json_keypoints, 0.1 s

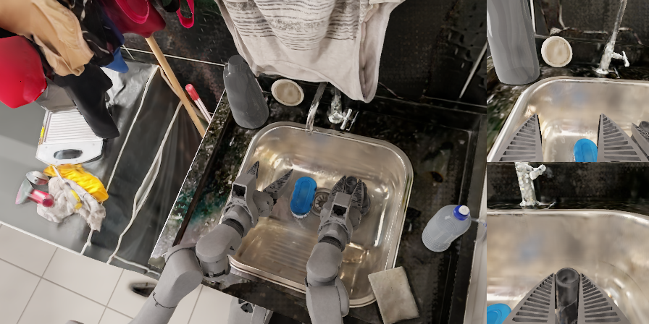R 591 -80 120, 89 0 -46, -1 -100 0, 35. L 530 123 226, 87 -5 -50, -1 -100 8, 91. Camera 167 -145 1197, 33 33 -88, 34 -92 -21
{"right": {"points": [484.2, -79.4, 174.8, 591.3, -52.6, 120.3, 590.9, -107.3, 120.0]}, "left": {"points": [426.3, 128.6, 286.1, 529.6, 67.6, 230.4, 530.6, 178.4, 221.9]}}

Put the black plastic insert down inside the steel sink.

{"right": {"points": [484.4, -79.7, 174.8, 591.4, -58.8, 120.3, 591.0, -101.8, 120.1]}, "left": {"points": [426.4, 128.4, 286.2, 529.6, 66.7, 230.4, 530.6, 179.0, 221.7]}}
